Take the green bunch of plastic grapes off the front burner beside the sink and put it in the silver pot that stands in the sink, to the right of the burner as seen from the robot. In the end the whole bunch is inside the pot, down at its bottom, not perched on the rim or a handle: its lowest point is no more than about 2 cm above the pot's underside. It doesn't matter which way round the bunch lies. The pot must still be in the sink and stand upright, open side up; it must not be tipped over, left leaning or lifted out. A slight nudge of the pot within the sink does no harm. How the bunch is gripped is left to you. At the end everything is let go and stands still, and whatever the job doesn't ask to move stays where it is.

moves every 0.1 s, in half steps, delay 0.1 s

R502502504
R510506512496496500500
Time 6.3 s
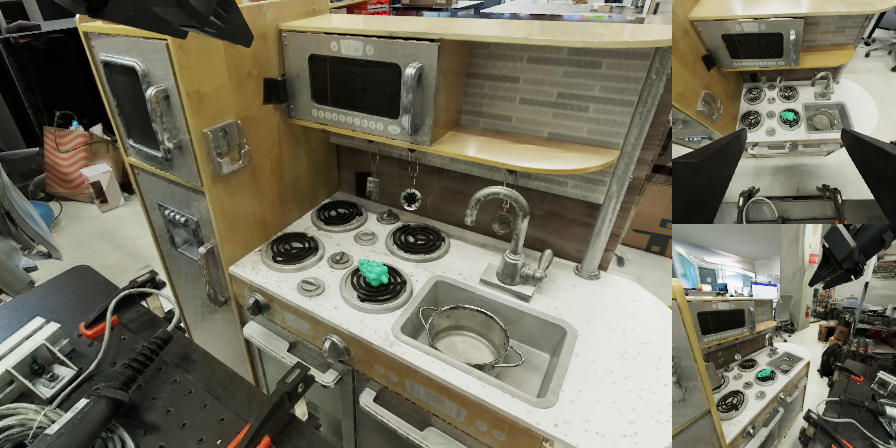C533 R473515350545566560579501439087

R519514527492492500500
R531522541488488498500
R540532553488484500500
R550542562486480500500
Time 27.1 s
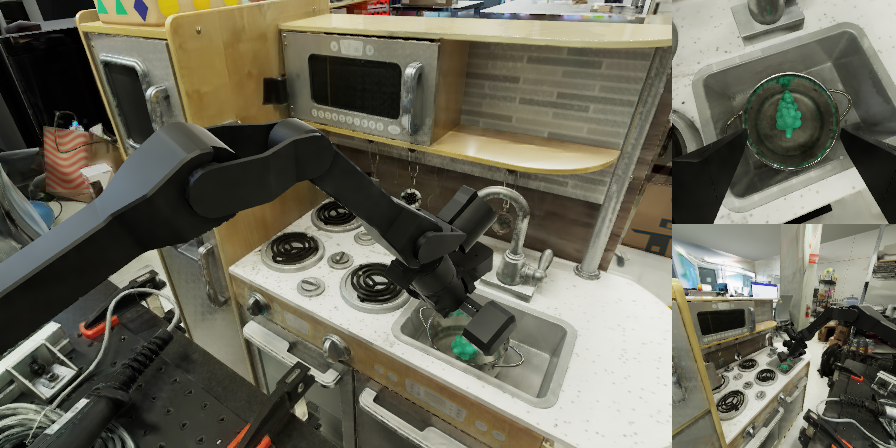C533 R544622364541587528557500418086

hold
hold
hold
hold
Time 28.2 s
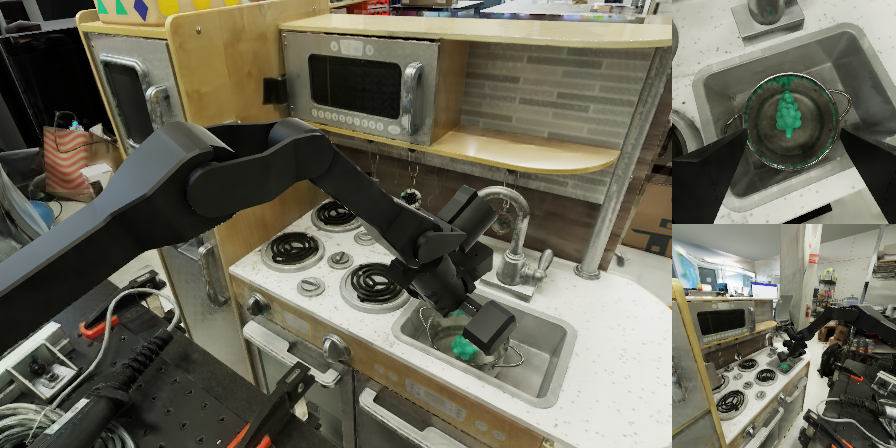C533 R544622364541587528557500418086

done
